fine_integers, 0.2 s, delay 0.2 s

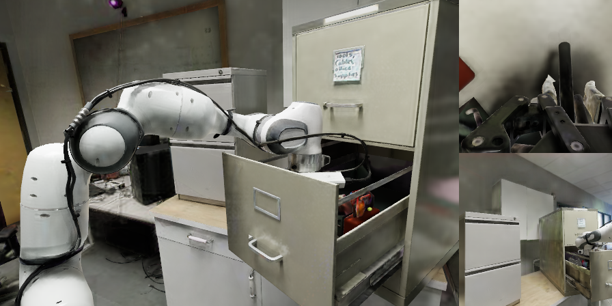R 506 -338 205, -3 2 -100, -50 87 3, 39. Camera -171 -562 602, 80 54 -24, 55 -83 -6
50649,-33789,20469,8017,-30086,-405,3928

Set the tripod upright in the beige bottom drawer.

50726,-33735,20336,7937,-30094,-407,3563
